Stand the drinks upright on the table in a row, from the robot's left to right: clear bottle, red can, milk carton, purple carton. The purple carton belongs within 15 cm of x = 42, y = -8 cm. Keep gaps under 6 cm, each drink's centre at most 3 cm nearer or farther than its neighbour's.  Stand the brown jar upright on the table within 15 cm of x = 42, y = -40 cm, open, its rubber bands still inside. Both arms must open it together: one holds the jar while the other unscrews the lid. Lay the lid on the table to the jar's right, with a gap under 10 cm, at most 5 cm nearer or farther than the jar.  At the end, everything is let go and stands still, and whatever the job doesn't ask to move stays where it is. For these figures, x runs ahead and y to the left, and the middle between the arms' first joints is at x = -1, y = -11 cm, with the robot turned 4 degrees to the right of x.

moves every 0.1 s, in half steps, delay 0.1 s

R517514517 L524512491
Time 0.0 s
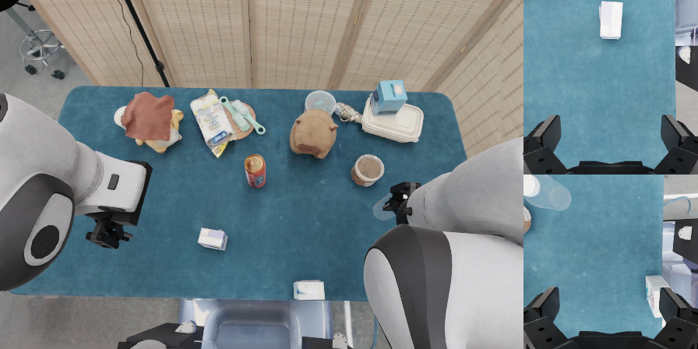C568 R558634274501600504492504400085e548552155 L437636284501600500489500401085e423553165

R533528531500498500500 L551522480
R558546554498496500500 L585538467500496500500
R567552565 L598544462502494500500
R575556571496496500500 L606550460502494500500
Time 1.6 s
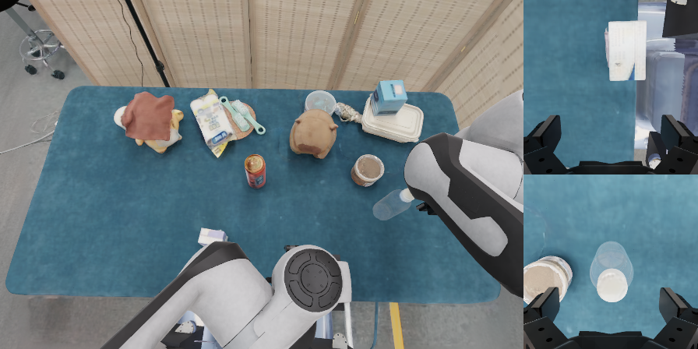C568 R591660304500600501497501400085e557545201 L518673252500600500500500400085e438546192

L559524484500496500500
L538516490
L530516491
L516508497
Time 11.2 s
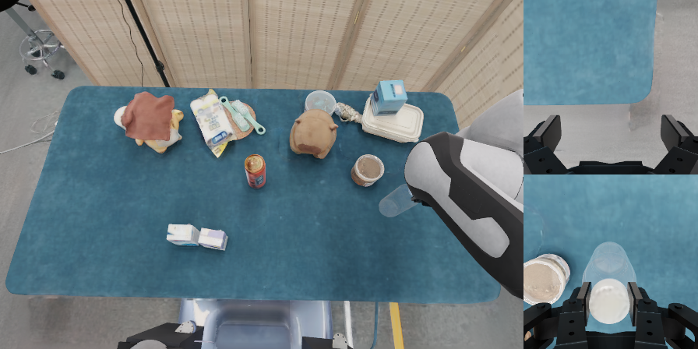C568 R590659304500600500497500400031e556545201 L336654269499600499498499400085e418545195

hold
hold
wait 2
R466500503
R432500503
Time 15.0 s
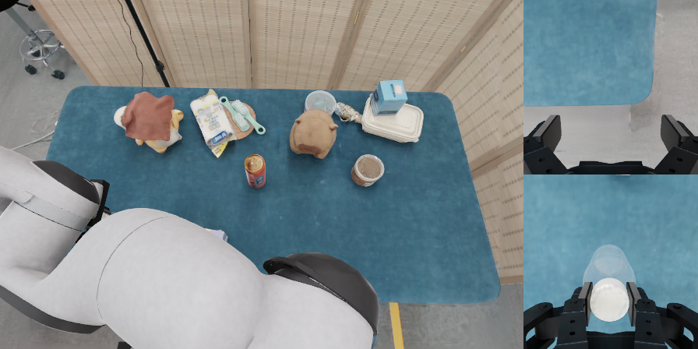C568 R403669288500600501497501400029e506574233 L336654269500600499498499400085e419545194

R500514500
R500514500
R502514500
R502514500
R502514500
R502514498
R502514498
R502514498
R502508500498500500540
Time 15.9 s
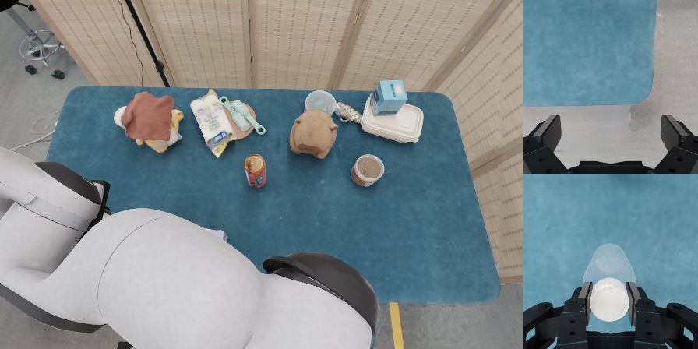C568 R403670288500600501497501400029e505575233 L336654269500600499498499400085e419545194

R502502500498500500540
R502502498498500500540
R500498500498500500540
R510482498498500500537
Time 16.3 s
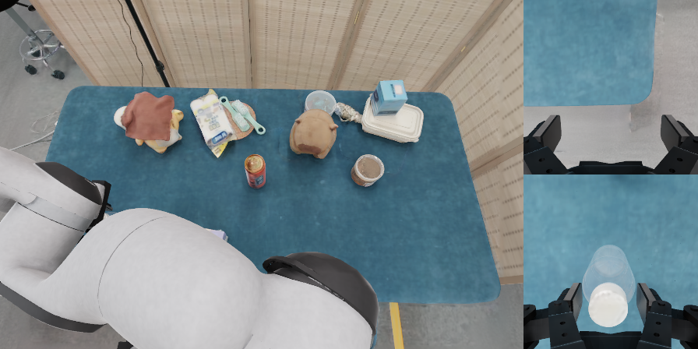C568 R404670288500600501497501400057e506573233 L336654269500600499498499400085e419545194

R522466499498500500528
R568470499498500502519 L528500511
R604488498498502502510 L553502520
R630514499498504502500 L591506534
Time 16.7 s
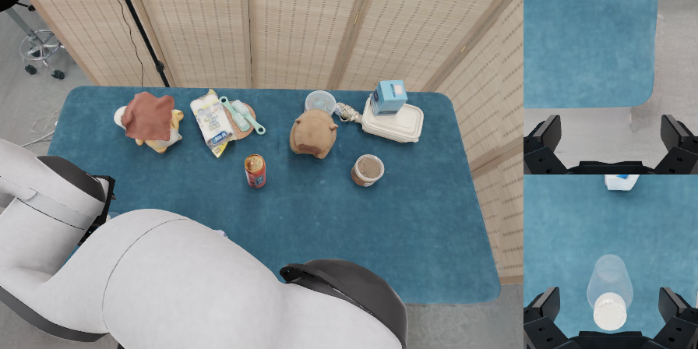C568 R419665289501600501496501400085e515565228 L344654272500600500497500400085e420545192

R624520497498506502500 L601510536
R620520493 L610512541
R622518495500504502500 L612510543
R624518499500506502500 L614510543
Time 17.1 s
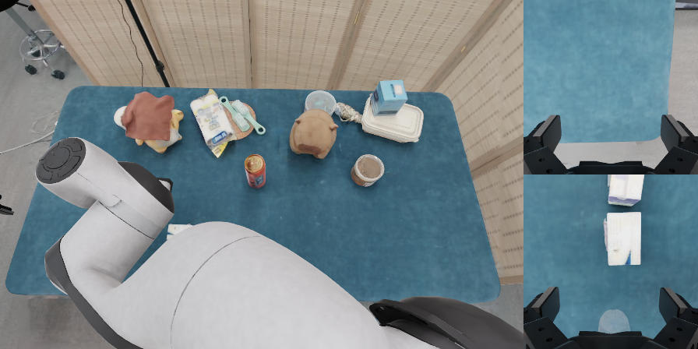C568 R442668289501600500492500400085e526556221 L364656279500600499497499400085e424546188

R622518499 L616510543
R620520505500504502500 L616510543
R620520509500506502500 L616510545
R621520515 L616510545
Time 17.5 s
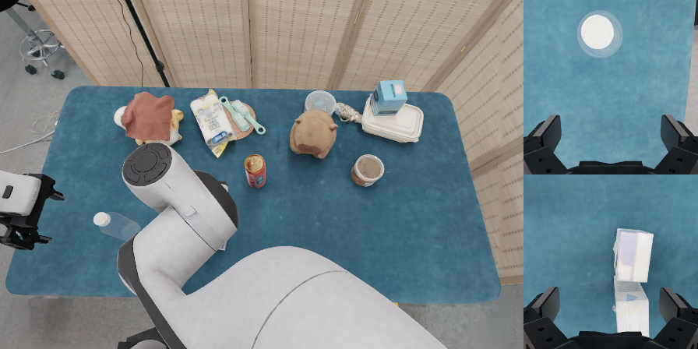C568 R471673290501600501488501401085e536549213 L392658289500600499497499400085e426546186

R619518519498504502500 L614510545
R617518525500506502500 L614512545
R615520529500506502500 L614512547
R615520535 L614512549
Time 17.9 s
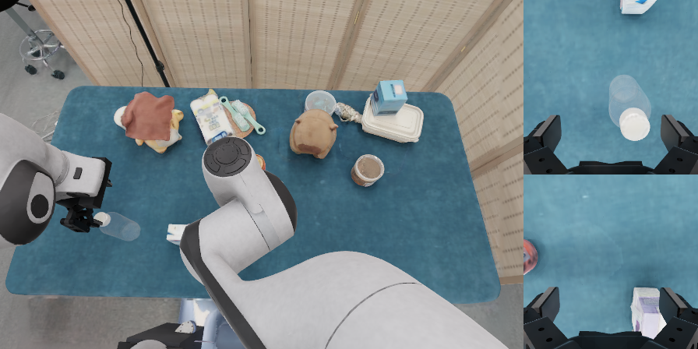C568 R494676295500600500484501401085e541548210 L414659297500600499497499400085e427545190

R615520539500504502500 L614512549
R612518547500506500500 L614512549
R608520548 L616510547
R606522556498504500500 L614510547
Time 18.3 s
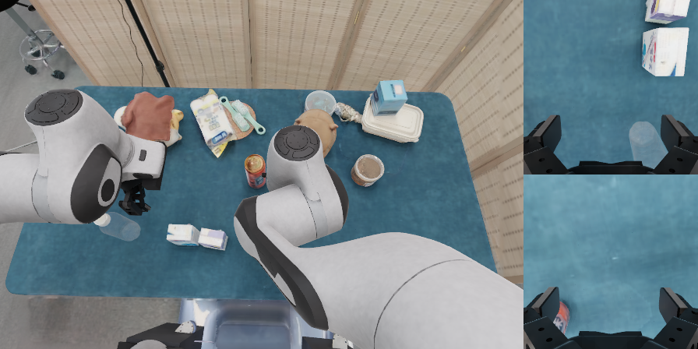C568 R518680304501600500481501402085e545548213 L438661306500600499497499400085e429545201

R606520562 L614512549
R603520566500504502500 L614512549
R601520568500504500500 L616512549
R601522568500504500500 L616510549
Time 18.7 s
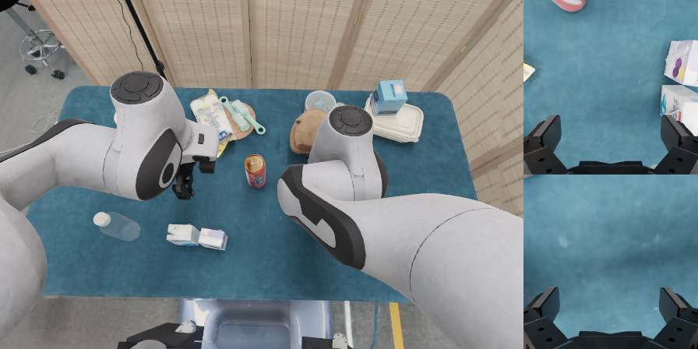C568 R541684317500600501477501403085e549552222 L463663315500600499497499400085e433546214

R601520568498504500500 L614512549
R597518564498504502500 L602510544
R592516562498504502500 L592510540
R572516551500504502500 L571506531
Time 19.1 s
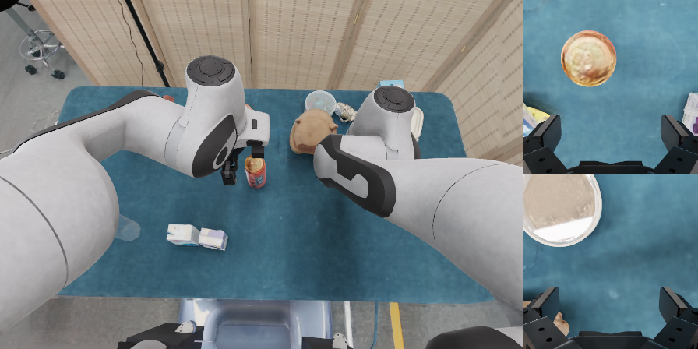C568 R562687330501600500473500404085e554557232 L485665324500600499497499400085e437550227

R556514542 L555506524
R535510529 L537504518
R531506523498502502500 L529504515
R515504513 L516504509
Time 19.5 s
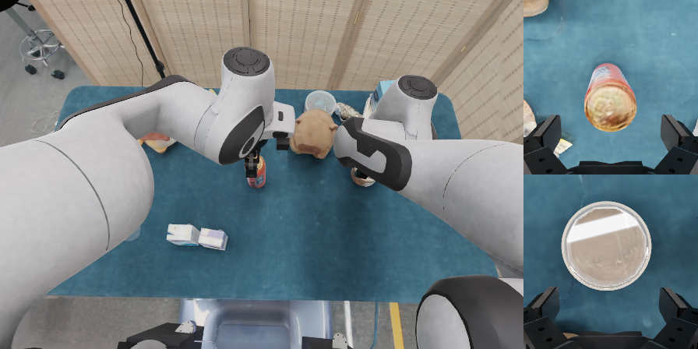C568 R572689337500600500472500404085e557561238 L495666328500600499497499400085e439553234

R504502506 L504504504
R496502500
hold
hold
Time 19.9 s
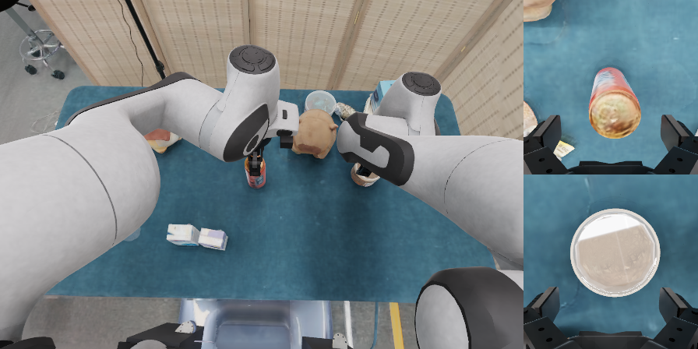C568 R572690337500600500472500404085e558562239 L495666328499600499498499400085e440553235

hold
hold
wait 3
L498530498
L494558494
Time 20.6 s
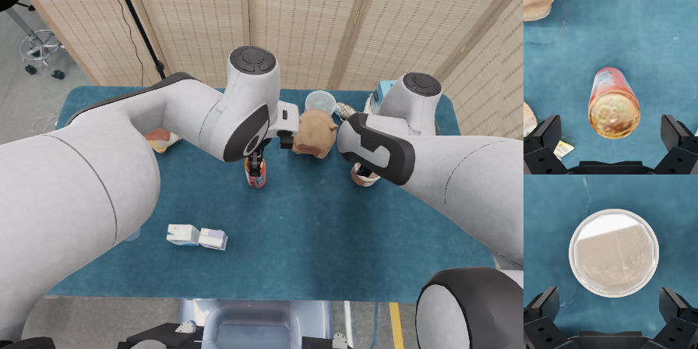C568 R572690337500600500472500404085e558562239 L495667328499600499498499400085e440554236

L496572496
L498560502
L500536504502500500460
L502530502502500500460
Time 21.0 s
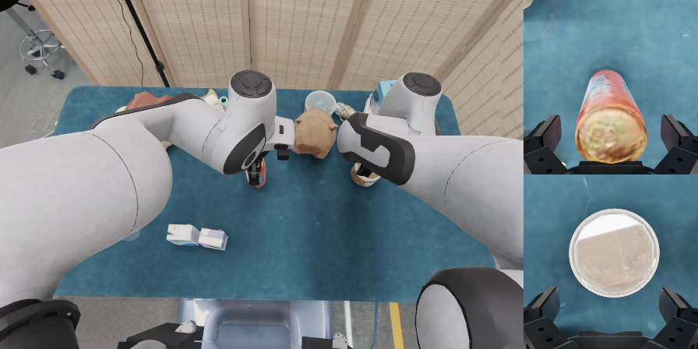C568 R572690337500600500472500404085e558562239 L494681327500600499498499400076e441556241

L500516500502500500460
L500506502500500500460
L498498502500500500460
L500498500500500500460
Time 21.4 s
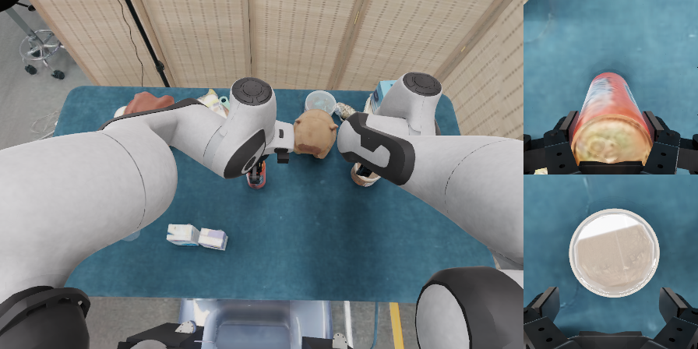C568 R572690337500600500472500404085e558562239 L494682328500600500498500400054e441557241

L500480500500500500460
L500462500500500500460
L500438500
L500428498
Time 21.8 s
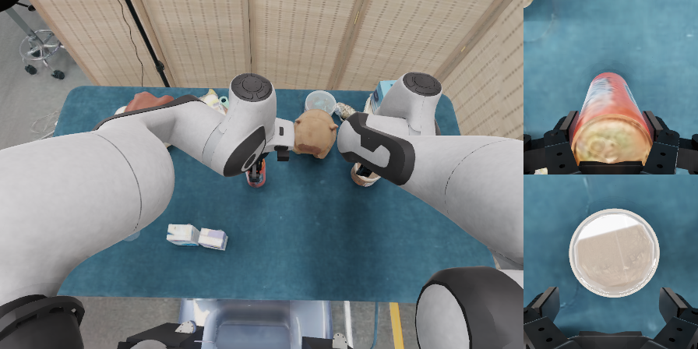C568 R572690337500600500472500404085e558562239 L494675328499600500498500400054e441555239

L500456498
L500486498
L502506500
hold
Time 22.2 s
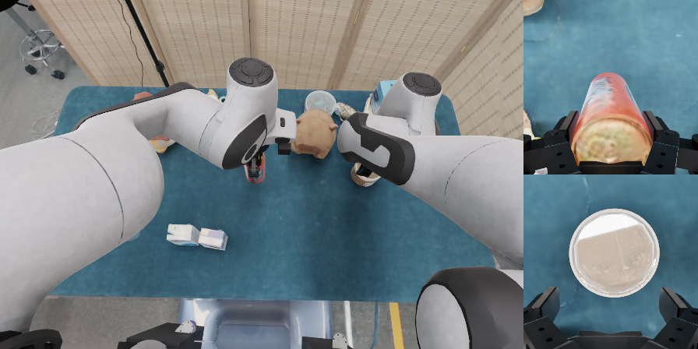C568 R572690337500600500472500404085e558562239 L494672327499600499498499400054e440554236

L502494502
L500494500
hold
hold
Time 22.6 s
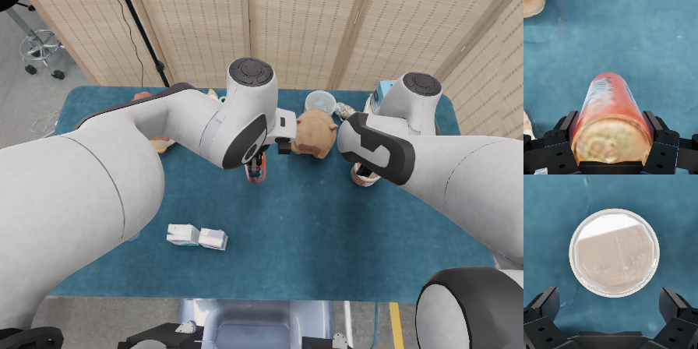C568 R572690337500600500472500404085e558562239 L494671328500600500498500400054e440553235

hold
L468500491
L439502479
L399502468
L389502463
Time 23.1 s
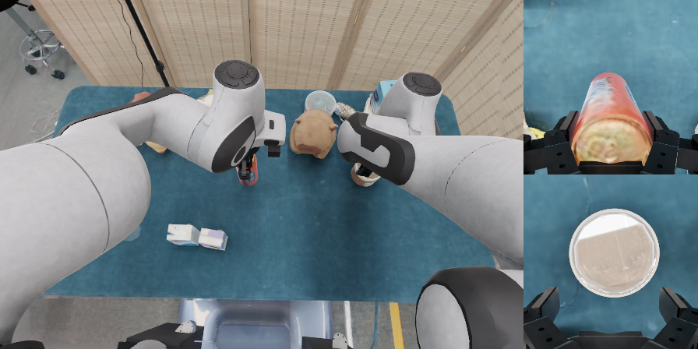C568 R572690337500600500472500404085e558562239 L483671324499600499498499400054e437551231

L384502459
L383502461
L383502461
L383502461
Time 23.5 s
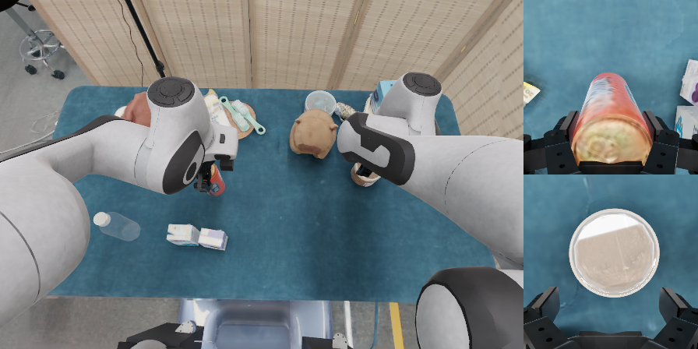C568 R572690337500600500472500404085e558562239 L455671315499600499498499400054e432547217

L384504459
L383502461
L390506449
L396506440
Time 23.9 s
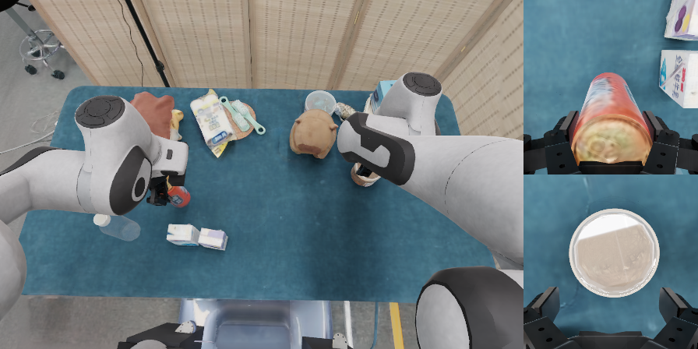C568 R572690337500600500472500404085e558562239 L431672305500600499498499400054e429545205

L433512417
L466514409
L495522424
L500526444
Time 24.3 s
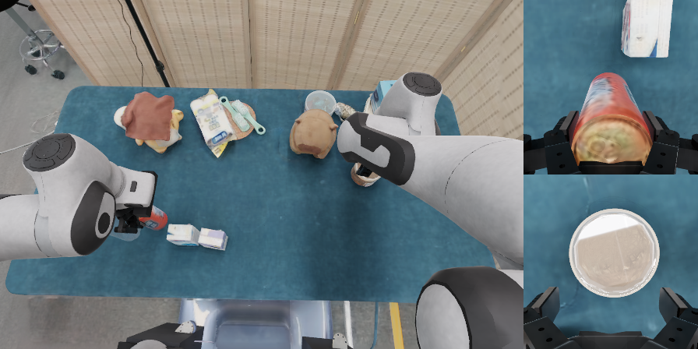C568 R572690337500600500472500404085e558562239 L424675290500600499498499400054e428545196

L499530474
L501532486
L500526498
L502524502
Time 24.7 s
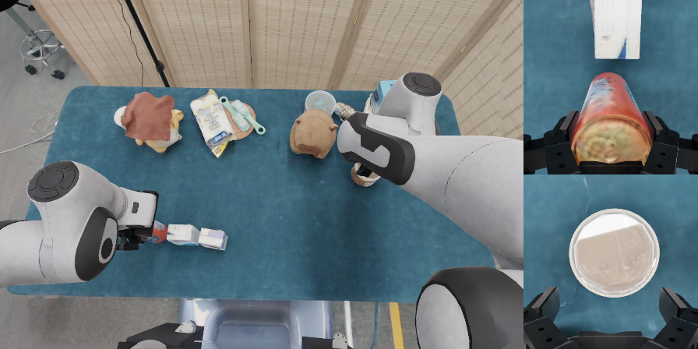C568 R572690337500600500472500404085e558562239 L424682285500600499498499400054e428545194

L502510504
hold
hold
hold
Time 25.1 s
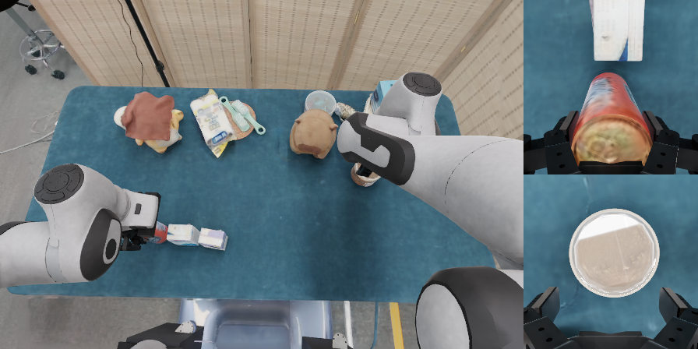C568 R572690337500600500472500404085e558562240 L424682286500600499498499400054e428545196

R496512496 L500500500500500500531
R494526492 L500500500500500500531
R496536494 L500498500500500500531
R500536500 L500500500500500500524
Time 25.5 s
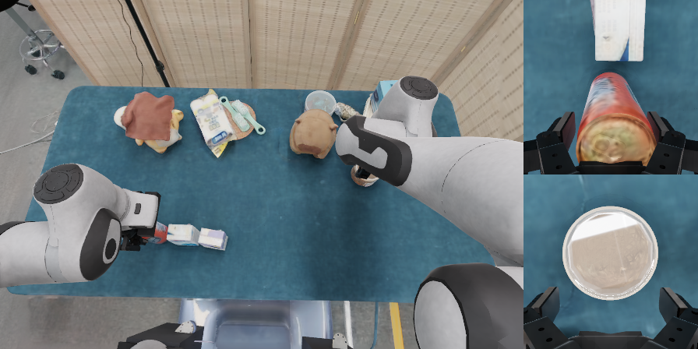C568 R572694336500600499472499404085e558563241 L424682286500600500498500400070e428545195

R512524498 L500480498500500500515
R522516495 L500456498500500500506
R532506491 L500424498
R532502491 L500410498
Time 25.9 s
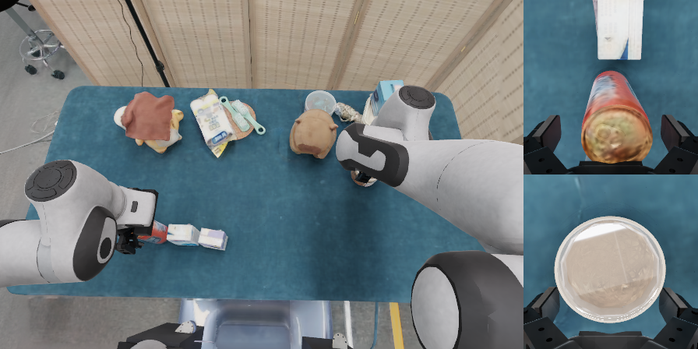C568 R577698335500600499471499404085e560565243 L424671286500600500498500400085e428546186

R524500491 L500412498
R520500493 L500418498
R510500494 L498434498
R504498498 L498446498
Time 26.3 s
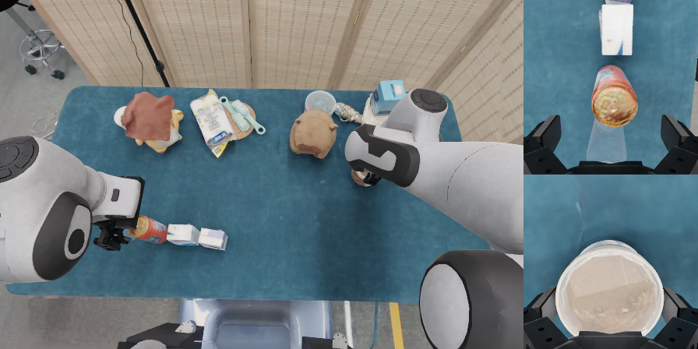C568 R580698334500600499472499404085e561565242 L424656286500600500498500400085e429548175

R498498498502500500460 L500474498
R498498498502500500460 L500494500
R498500498500500498460 L500506500
R500500498500500498460 L500504502
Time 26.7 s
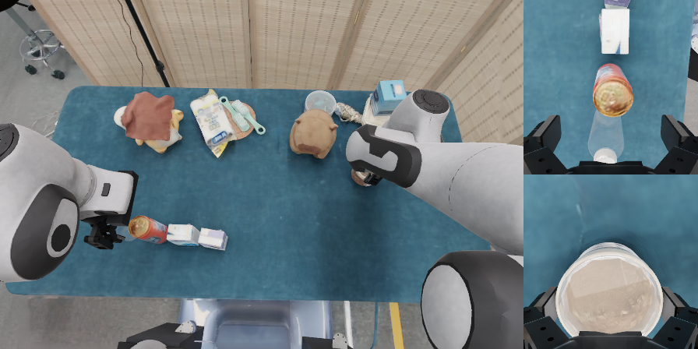C568 R580698334500600500472500404082e561564242 L424653286500600500498500400085e429549172

R500484500500500498460
R500470498
R500448498
R500438498
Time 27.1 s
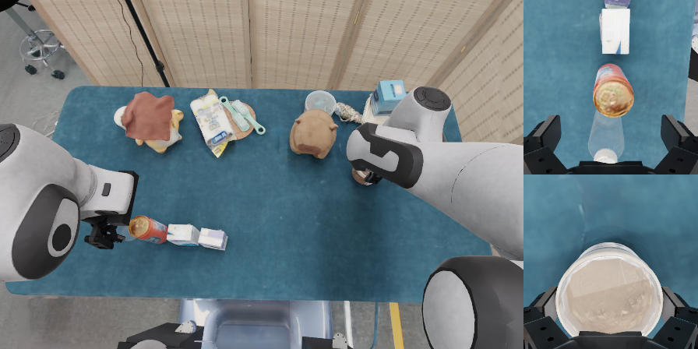C568 R580693334500600500472500404082e560563240 L424653286500600500498500400085e429549173

R500462498
R500490498
R502508500
R502504502
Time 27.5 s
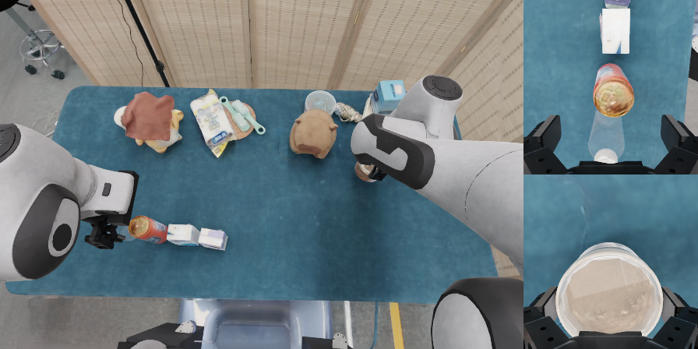C568 R580689333500600500472500404082e560560237 L424653286500600500498500400085e429549173

R502496502
hold
hold
hold
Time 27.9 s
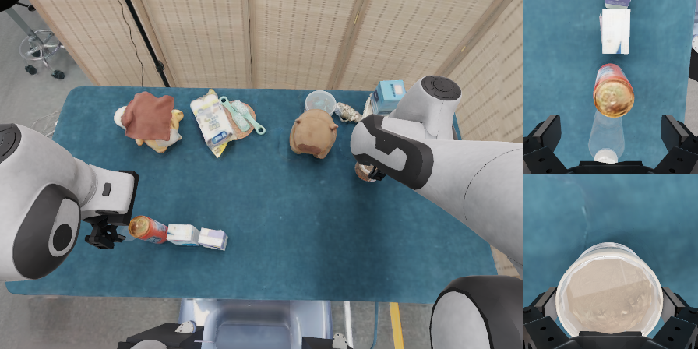C568 R580688334500600500472500404082e560559235 L424653286500600500498500400085e428549173

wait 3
R505502468500506500490 L528506501500500494500
R511504438500514500490 L556512504499500486500
R516506399502520500490 L594520506499500476500
R517506387502522502490 L608522510499500472500
R517510387502522502490 L620524511499500468500
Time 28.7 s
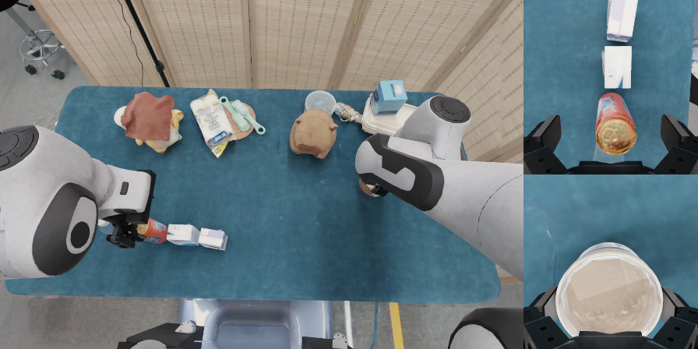C568 R583690316500600499459500409082e559555228 L441657287514599499498500400085e426548177

R516512399502520500490 L624524509499500468500
R509516424502516500490 L624526511499500466500
R506520442500510500490 L626524511501502466500
R505524470 L626524513499500466500
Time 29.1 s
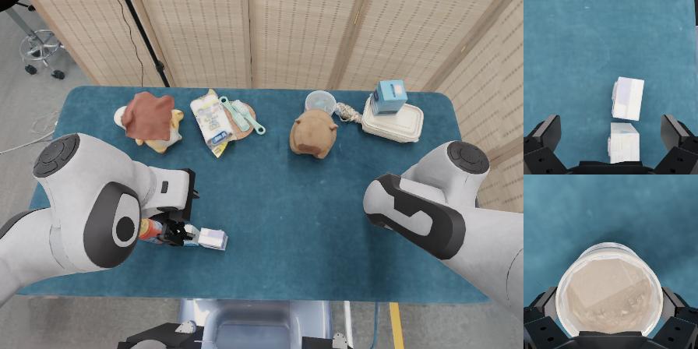C568 R586694298500600500448500415082e559551220 L470663289539592498497499400085e424546190

R505526484 L626522513499500466500
R502526496 L626522513499500466500
R502522498 L623524515501500466500
R502510502 L623524515501500468500
